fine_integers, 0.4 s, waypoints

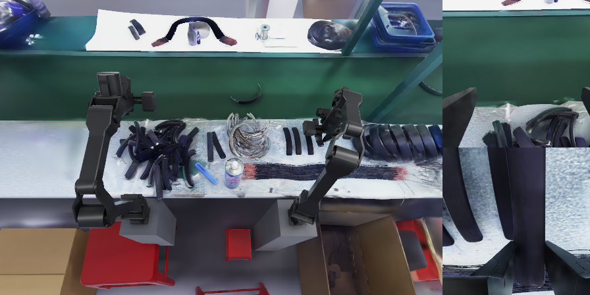R 302 -420 80, -9 3 -99, -8 -100 -2, 21. L 355 308 279, 78 1 -63, 1 -100 -1, 86. Camera -190 6 963, 46 -1 -89, 1 -100 2
30185,-42008,8012,-31078,1249,1499,2093,35474,30753,27891,-28276,-43,-13499,8600

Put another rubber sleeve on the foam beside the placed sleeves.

30206,-45008,4012,-31236,1452,1776,1688,35474,30742,27923,-28270,-31,-13513,8600
